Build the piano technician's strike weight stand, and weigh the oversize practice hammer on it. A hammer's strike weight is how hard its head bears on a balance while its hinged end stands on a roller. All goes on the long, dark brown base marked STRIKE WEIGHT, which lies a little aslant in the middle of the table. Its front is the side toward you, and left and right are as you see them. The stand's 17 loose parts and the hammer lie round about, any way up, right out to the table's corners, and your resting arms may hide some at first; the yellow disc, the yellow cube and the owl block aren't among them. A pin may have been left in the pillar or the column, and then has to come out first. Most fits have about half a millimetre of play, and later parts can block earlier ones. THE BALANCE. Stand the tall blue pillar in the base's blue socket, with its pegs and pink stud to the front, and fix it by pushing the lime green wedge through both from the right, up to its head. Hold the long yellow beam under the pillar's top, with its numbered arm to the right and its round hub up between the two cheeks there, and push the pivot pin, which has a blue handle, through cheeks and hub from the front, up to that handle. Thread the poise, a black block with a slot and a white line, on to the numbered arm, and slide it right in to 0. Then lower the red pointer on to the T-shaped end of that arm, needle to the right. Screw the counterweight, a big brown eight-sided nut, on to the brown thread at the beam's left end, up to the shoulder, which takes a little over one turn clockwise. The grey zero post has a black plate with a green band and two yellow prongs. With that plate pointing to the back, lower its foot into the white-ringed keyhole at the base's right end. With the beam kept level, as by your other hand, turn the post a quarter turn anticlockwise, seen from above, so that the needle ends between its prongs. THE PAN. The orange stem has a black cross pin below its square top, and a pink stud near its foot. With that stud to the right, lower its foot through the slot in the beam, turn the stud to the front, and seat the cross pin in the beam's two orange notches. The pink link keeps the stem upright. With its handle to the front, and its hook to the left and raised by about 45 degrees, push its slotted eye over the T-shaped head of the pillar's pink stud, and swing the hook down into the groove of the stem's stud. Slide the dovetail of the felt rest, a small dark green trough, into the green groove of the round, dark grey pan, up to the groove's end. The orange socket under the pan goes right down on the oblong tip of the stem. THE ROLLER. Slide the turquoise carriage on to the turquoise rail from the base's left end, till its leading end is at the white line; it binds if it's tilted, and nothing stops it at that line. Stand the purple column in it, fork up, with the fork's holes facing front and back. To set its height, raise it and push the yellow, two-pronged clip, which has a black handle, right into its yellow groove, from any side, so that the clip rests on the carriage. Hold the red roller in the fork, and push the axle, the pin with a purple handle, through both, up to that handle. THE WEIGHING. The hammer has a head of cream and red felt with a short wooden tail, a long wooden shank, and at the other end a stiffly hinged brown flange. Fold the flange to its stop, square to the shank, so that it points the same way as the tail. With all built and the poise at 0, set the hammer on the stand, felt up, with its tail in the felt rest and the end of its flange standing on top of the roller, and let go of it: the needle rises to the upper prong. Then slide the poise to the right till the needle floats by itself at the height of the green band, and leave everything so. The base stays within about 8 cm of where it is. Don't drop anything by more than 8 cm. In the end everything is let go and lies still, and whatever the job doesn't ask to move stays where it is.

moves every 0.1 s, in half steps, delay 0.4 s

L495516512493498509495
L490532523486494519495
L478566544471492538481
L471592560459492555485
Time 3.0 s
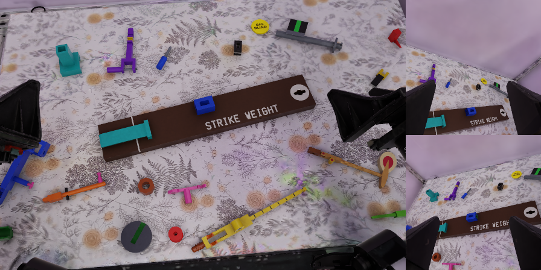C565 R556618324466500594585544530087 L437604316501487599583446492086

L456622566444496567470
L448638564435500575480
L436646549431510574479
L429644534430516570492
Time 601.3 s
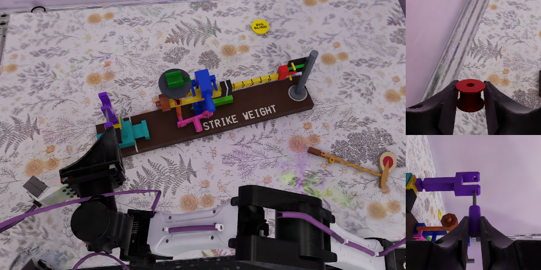C565 R454655325471499596503400500014 L388635307460542581590500544029

R507500485
R504494498
R505482510499504508490
R503480510499502510490
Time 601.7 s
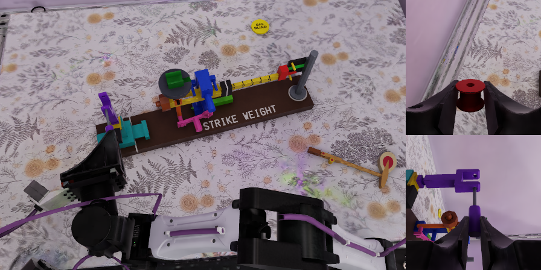C565 R454656322471500596502400501014 L388635307460542581590500544029

R503480510499502510490
R501480510499502508490
R501480510499502508490
R499484506
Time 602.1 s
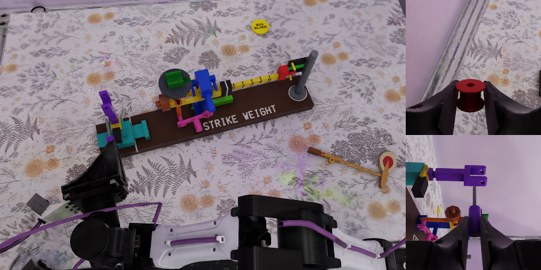C565 R454658319470502595497400501014 L388635307460542581590500544029

R498486502
R496492500
R496496498
hold
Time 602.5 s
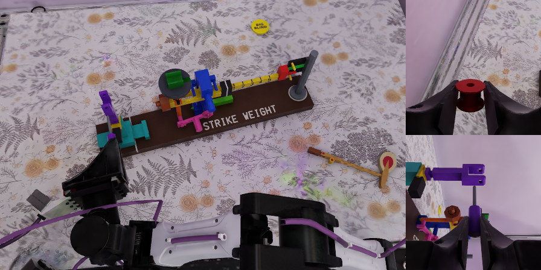C565 R455657320471502596499400501014 L388635307460542581590500544029

hold
hold
hold
hold
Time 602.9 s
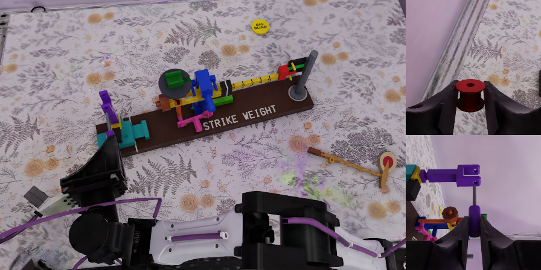C565 R455655321471501596502400502014 L388635307460542581590500544029

hold
L511498517497504490490
L523496534492506481490
L549496564483510468490
L561488586475510460490
L582490597467504461490
L594498596459498464490
L613512588456494476490
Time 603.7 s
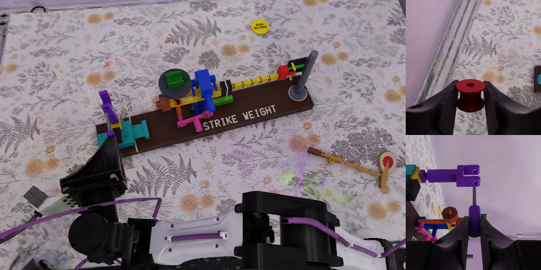C565 R455655321471501596502400502014 L391637310466547582592497540029

L618512574459490486490
L623518559464488497490
L624520551467486505490
L617522536475488512490
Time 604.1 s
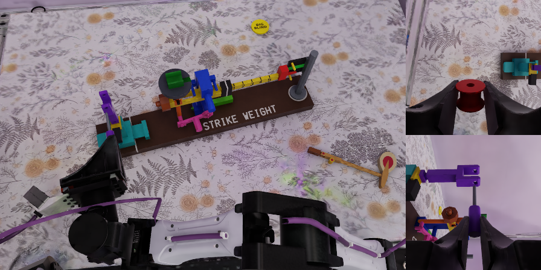C565 R455655321471501596502400502014 L407639328489568572595485528029

L610522528481488514490
L587522516489488515490
L571520510495488516490
L541518508501486512490
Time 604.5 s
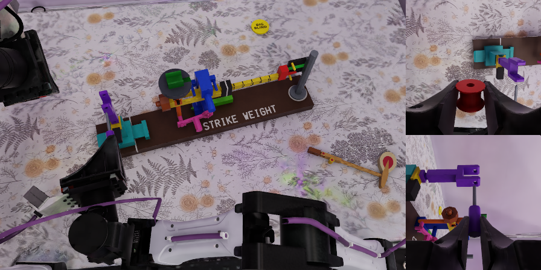C565 R455655321471501596502400502014 L432645339495583556596489524029

L521518508505486508490
L501516508508486505490
L493524509508490505490
L491512509508492503490
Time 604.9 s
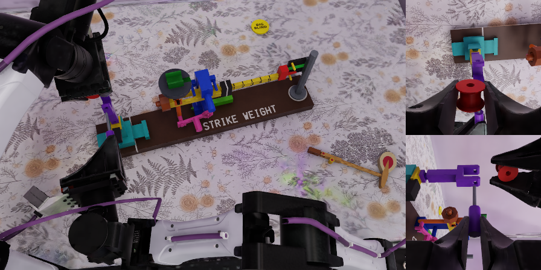C565 R455655321471501596502400502014 L449653341490588547597499523029

L493496511510492501490
L495482512512494499490
L493480509512494501490
L493482509510494501490
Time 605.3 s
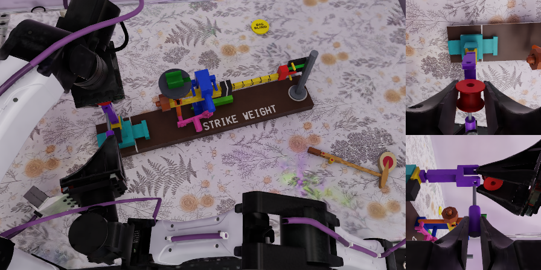C565 R455655321471501596502400502015 L451658340486588545597502525029

L493482509510494501490
L493482507510494501490
L495482508510496501490
L495484506508498501490
L500492504
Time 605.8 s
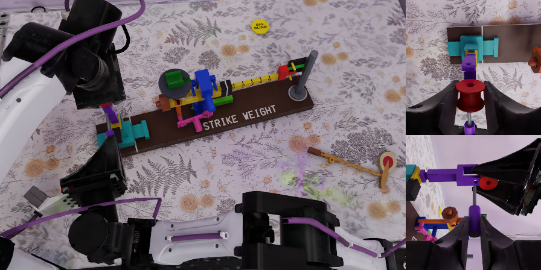C565 R455655321471501596502400502015 L451659341486588545597502526029

hold
L502502498
L502502496
L502502496
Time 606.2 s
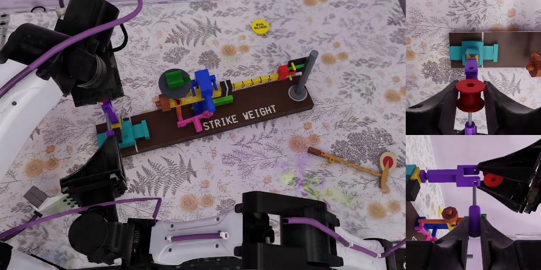C565 R455655321471501596502400502015 L450657342484585549596502528029

L502502498
L502502496
L502502498
L502502498
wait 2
R501500506500496500490 L502506500498500500490
R505500512498492500490 L502508502498498500490
R505498512498490500490 L502510502
R505500510498490500490 L502508504
R507496511498492500490 L502510502
